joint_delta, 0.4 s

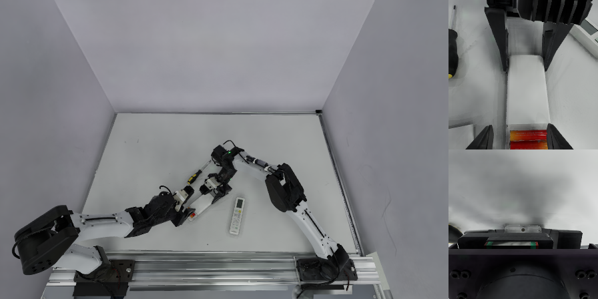R joints 43 151 124 -61 -49 -90, 282 34 15, -50 57 -66, -73 -68 -3, 54. L joints -53 85 28 15 -2 -6, 225 116 55, 47 -56 -68, -74 -68 5, 51. Camera -116 -25 964, 56 -1 -83, -1 -100 0

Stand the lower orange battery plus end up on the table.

R498496491508504507459 L474497516434481495501
